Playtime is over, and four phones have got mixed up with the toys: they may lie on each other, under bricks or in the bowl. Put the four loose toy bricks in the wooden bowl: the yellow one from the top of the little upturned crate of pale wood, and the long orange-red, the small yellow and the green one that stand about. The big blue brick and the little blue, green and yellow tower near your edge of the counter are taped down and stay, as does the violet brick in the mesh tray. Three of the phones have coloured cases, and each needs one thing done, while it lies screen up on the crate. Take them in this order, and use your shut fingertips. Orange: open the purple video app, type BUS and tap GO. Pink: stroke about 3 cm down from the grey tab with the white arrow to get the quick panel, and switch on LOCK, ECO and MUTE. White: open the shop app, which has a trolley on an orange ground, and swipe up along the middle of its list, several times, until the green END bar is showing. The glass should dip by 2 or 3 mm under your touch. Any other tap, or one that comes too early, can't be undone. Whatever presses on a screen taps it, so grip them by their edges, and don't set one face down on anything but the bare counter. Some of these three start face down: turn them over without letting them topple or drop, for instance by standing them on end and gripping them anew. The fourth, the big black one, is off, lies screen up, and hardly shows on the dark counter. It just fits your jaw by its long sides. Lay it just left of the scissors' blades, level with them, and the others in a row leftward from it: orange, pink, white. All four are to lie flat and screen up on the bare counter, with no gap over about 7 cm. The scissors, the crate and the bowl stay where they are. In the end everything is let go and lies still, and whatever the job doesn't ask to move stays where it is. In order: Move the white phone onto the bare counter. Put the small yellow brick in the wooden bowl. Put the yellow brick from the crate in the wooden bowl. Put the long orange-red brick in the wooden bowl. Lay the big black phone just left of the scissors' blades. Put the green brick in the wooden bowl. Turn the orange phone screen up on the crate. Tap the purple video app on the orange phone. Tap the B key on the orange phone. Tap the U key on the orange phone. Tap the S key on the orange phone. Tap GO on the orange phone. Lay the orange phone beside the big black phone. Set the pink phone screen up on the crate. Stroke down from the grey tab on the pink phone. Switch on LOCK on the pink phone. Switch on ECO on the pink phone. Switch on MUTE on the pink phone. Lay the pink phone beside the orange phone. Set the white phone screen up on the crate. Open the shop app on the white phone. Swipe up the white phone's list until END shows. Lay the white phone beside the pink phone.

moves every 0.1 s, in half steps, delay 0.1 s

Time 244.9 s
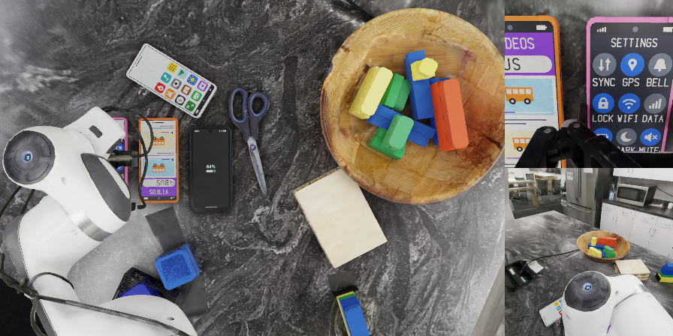C591 R430743252500600499400500499076e494626165

R503500497
R503500497
R503500497
R503500497
R503500497
R503500497
R503500497
R501500496
R501500496
R501500496
R501500496
R501498496
R501500496
R501502496
hold
R501502498
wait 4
R500500500500500500514
R500500500500500500512
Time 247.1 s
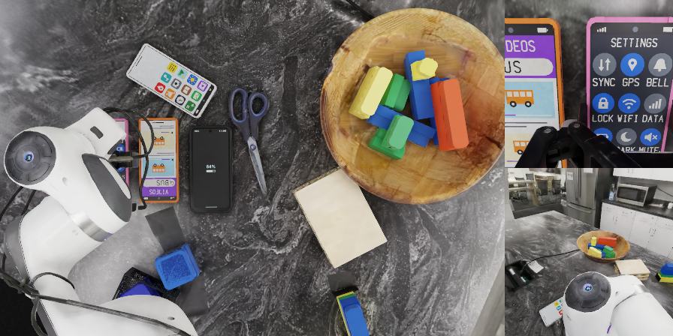C591 R430743252500600499400500499076e494626165

R500500500500500500512
R500500500500500500507
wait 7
R500488500
R499476502
R505454506500496500500
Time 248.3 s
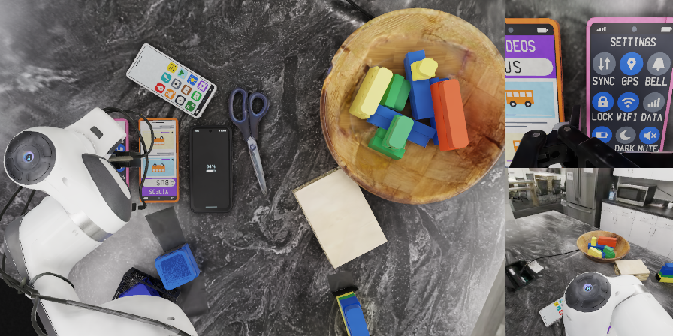C591 R430743252500600499400500499088e494626165

R509436511500492500500
R527444529500476500500
R540462546500462500500
R551484559498454499500
R553500566498450499500
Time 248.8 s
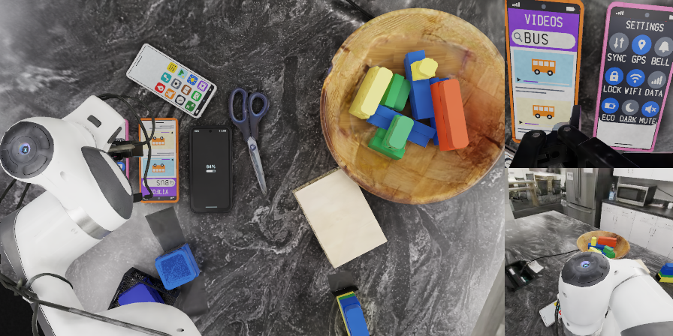C591 R434734257500600500401500488088e497624164

R549508571498446499500
R544514574498446501500
R540516575498444501500
R539516577498444501500
R541514579498444499500
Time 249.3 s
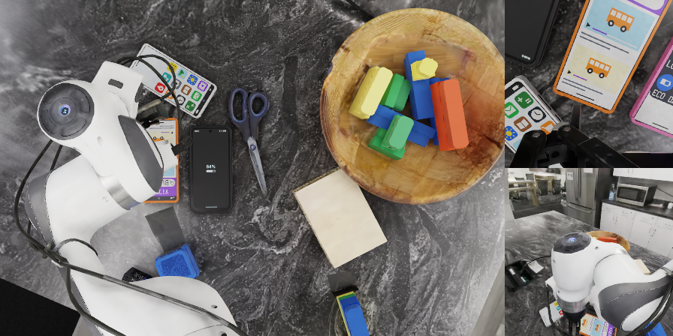C591 R446733268500600500410500457088e501626169

R541514579498446499500
R541514579498446501500
R537514576498448501500
R523514561498460501500
R517516555498464501500
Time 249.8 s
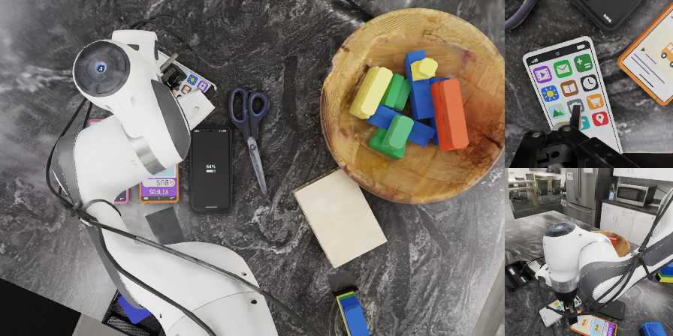C591 R456734280501600500428500431088e504632175

R513516548498468501500
R511514545498470499500
R511514541500474500500
R504512535499480502500
R500518527499484502500
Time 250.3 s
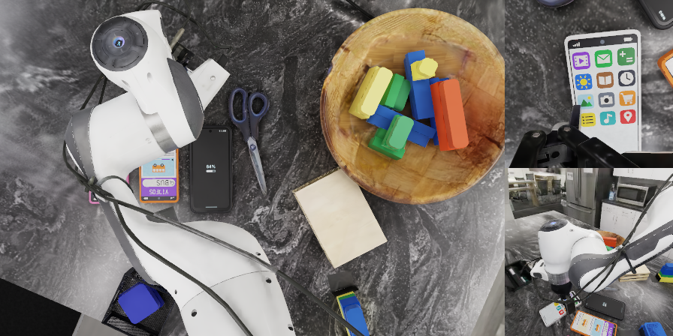C591 R461735287501600500440500420088e505636180

R497522522498488501500
R499526518498488499500
R499528518498490499500
R499528518500490500500
R497524518499492502500
